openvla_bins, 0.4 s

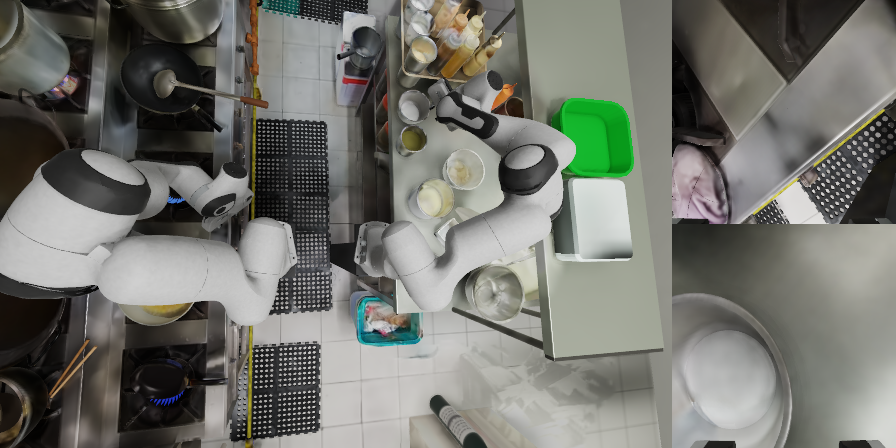R 426 -478 1033, -28 -7 96, 59 77 24, 40. L -420 -17 922, -43 50 75, 48 -57 66, 57. Camera 1045, 15 -9 -98

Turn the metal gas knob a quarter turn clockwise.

128 128 128 128 128 128 131 151 111 164 129 87 160 189
